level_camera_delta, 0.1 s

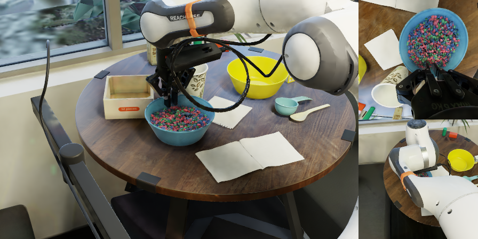R -22 683 1118, -2 100 2, -83 0 -55, 16. Camera 759, 0 55 83, 100 0 0

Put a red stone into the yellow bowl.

R508501475517490513499
